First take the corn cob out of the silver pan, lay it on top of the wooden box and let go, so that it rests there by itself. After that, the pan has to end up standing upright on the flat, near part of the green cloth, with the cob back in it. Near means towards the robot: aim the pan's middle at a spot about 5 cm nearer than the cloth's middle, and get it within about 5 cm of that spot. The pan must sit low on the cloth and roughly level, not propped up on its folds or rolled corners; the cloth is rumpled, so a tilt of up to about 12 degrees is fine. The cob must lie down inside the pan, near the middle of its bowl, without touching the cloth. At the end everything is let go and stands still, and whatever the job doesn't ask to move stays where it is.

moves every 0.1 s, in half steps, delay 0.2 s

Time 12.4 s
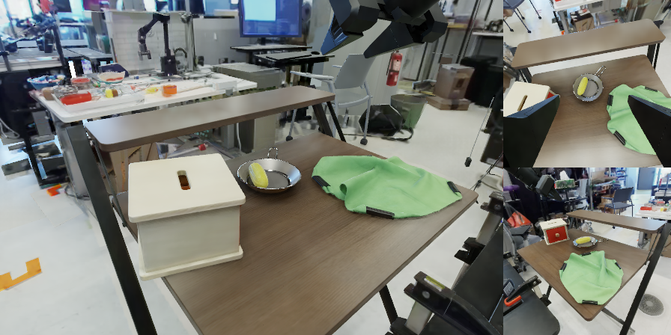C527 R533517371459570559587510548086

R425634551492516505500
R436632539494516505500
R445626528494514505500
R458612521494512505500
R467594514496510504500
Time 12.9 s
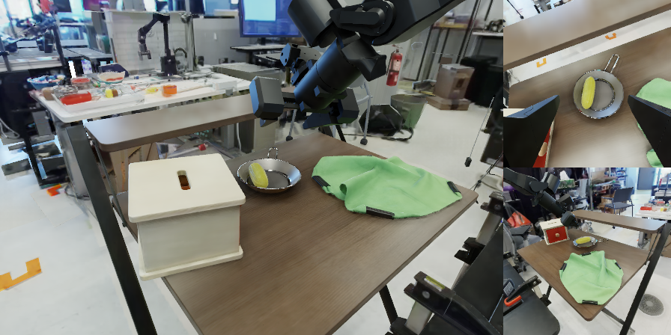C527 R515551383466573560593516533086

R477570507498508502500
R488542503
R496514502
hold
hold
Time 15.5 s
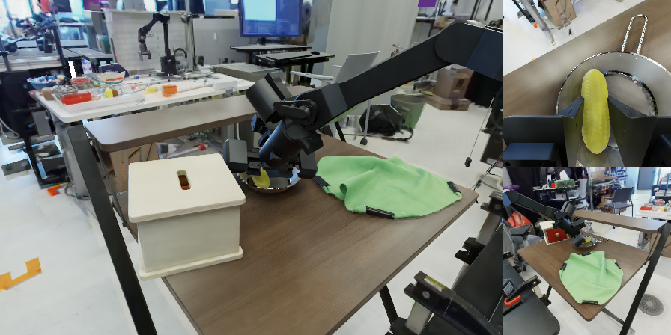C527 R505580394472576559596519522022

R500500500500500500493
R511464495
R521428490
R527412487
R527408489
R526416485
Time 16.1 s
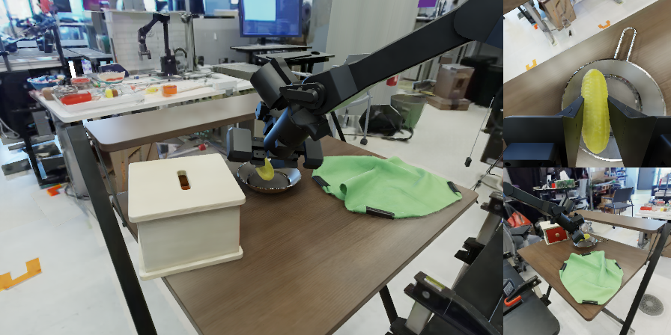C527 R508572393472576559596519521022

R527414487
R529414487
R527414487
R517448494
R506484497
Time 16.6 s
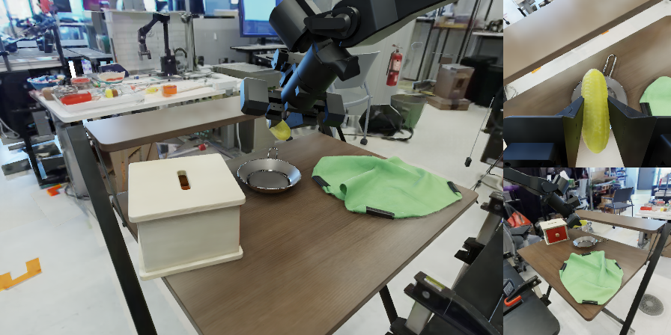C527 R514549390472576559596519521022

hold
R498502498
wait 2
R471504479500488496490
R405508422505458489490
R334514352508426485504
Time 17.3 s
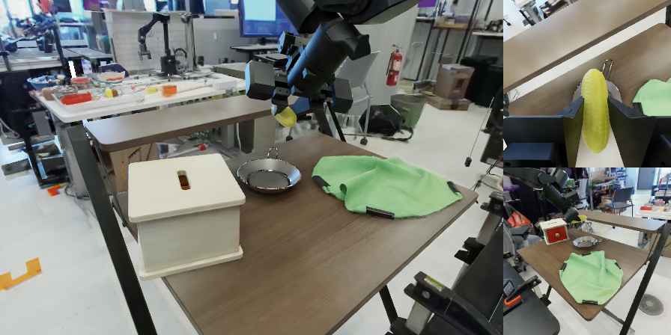C527 R515545390472576559596519522022

R304516301512406485500
R332514300515412486500
R395510357511440491500
R459504440506476497500
R493500493
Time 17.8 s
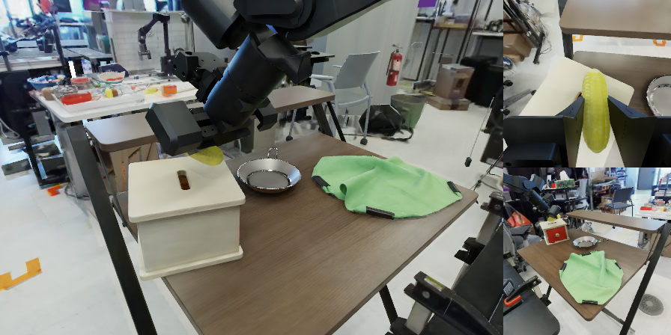C527 R477548351448577538564506577022

R502500504
hold
hold
hold
hold
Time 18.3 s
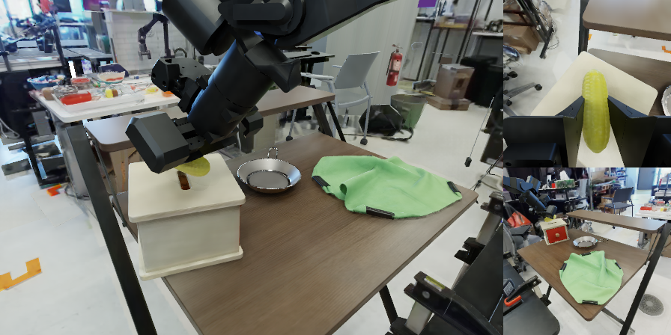C527 R475549347446577536560504580022

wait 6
R498502500
R500506504
R500512504
R498512500
R500512500
R500512502
R500510502
R500510500
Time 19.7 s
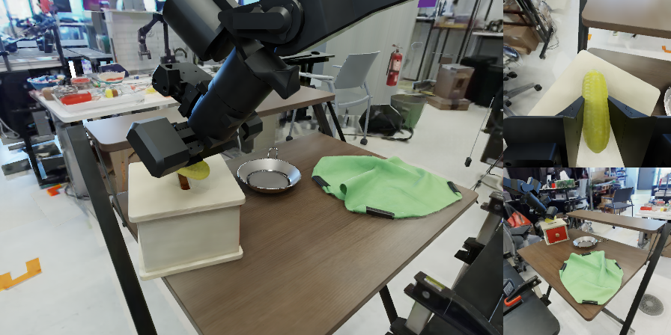C527 R475551347446576536560505580022

R500512500
R498510500
R500510502
R500512500
R500512502
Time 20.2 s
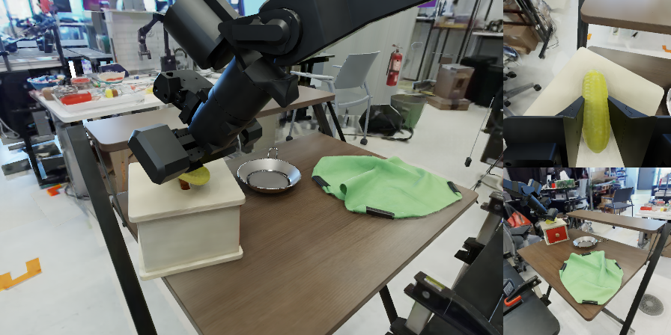C527 R475553348446576536560505580022

R498510500
R500512500
R502514502
R500500500
R500500500500500500500
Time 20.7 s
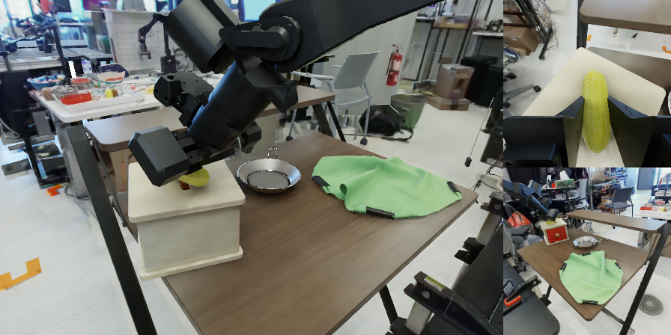C527 R474553348445575537560505580022

R500506500
R500506500
R502500500500500500524
R502498498500500500524
R515464488500500498515
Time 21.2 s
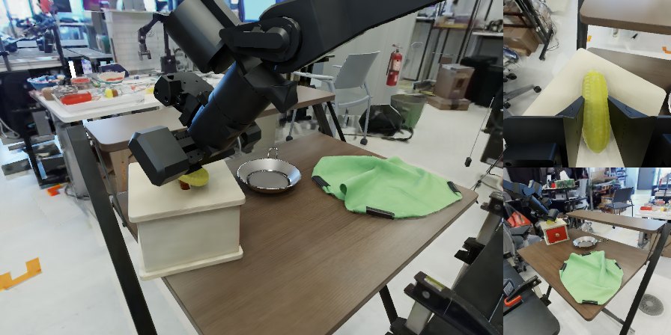C527 R474553348445575537560505580026

R528428481
R547410505508488495500
R558418532517478490500
R540456532539450473500
R513486509556430463500
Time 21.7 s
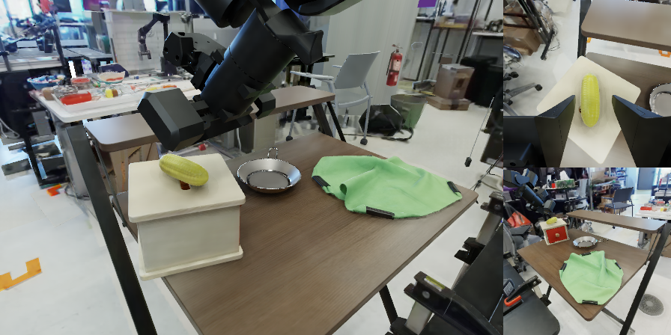C527 R481540348445576536556501583046

R497502492564416459500
R500506496564418457500
R500500502538452476500
R500500500513484492500
hold
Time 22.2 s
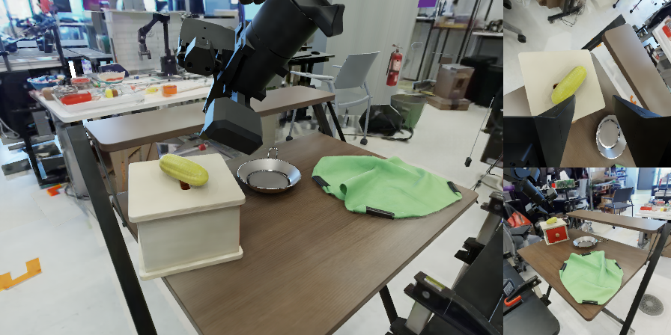C527 R484536351445576535493454588046

hold
hold
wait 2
R505508509502498498500
R524530532507494493500
R549560561513490487500
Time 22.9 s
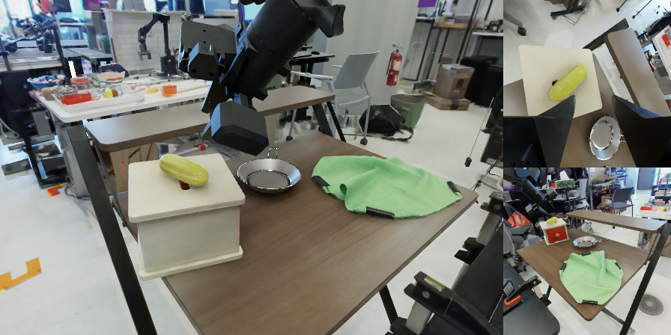C527 R484536351445576536490452587046

R578584582518486480500
R596598586522482477500
R612602580521480475500
R616596567521480475500
R608582550518482480500
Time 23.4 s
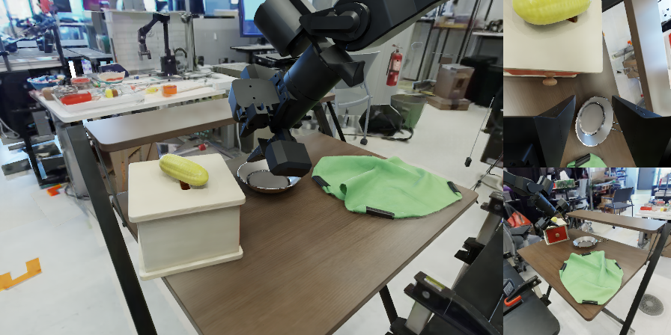C527 R502554367452578539473444578046

R588566534514486484500
R554540516507490491500
R521514506504496496500
R504502500
hold
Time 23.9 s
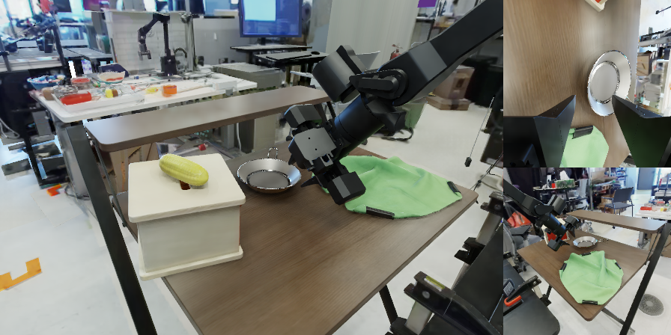C527 R523570377457580542456441567046

hold
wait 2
R496510504500500500494
R493522511500500500494
R491528513
R491526511
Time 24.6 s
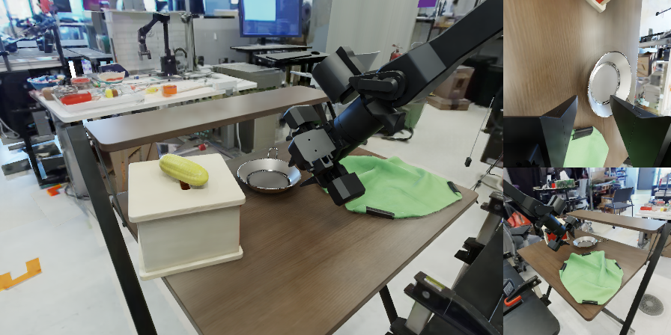C527 R523571377457580542455441567039

R489526511
R493520507
R493518509500500500494
R489518513500500500494
R491518513
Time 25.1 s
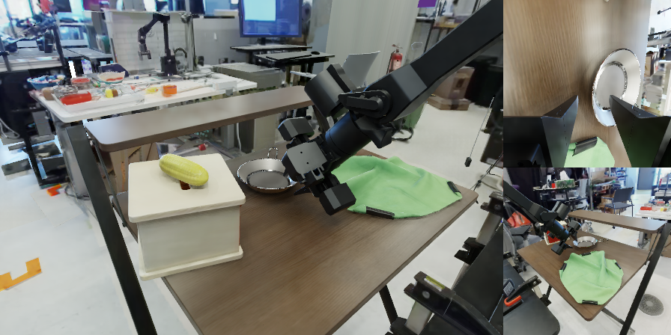C527 R521577379457580542455441567038

R493512509500500502496
R495510507500500500494
R496508504500500500489
R496504502500500500492
R500504500500500500479
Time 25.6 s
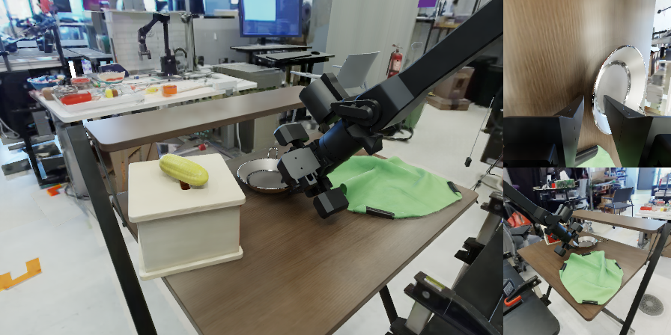C527 R520580382457580542456441567023

R498502500500500500487
R498500500500500500495
hold
R502504500
hold
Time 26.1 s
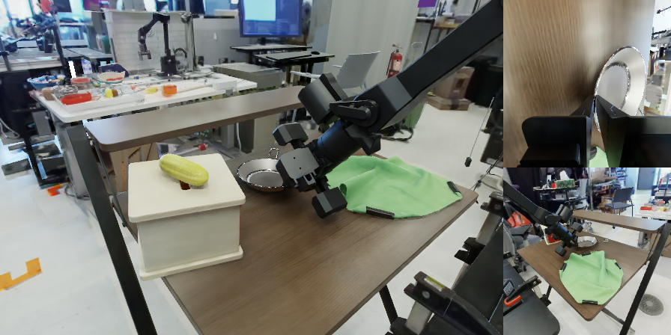C527 R519581382457580542456440567002

R512456497502500502499
R525412493
R543394489504500504499
R555396488506500503500
R569408486506500503500
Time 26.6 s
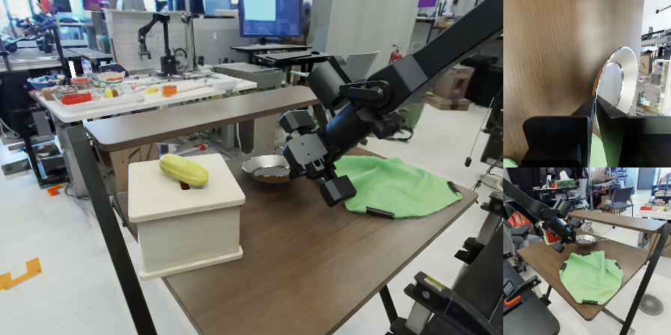C527 R523571381456579543456440567001

R575412484
R545448491
R514480496
hold
R498496500
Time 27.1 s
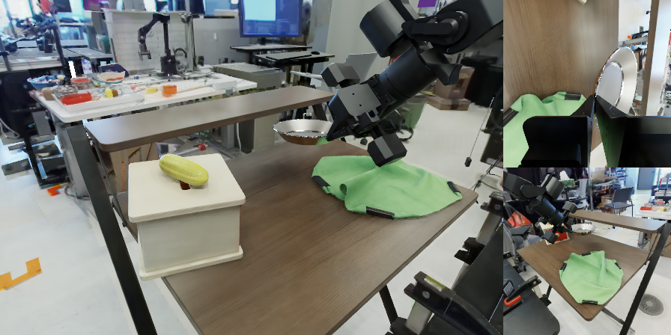C527 R536552379455577545457437565001

R498494502
R498494502
hold
hold
hold
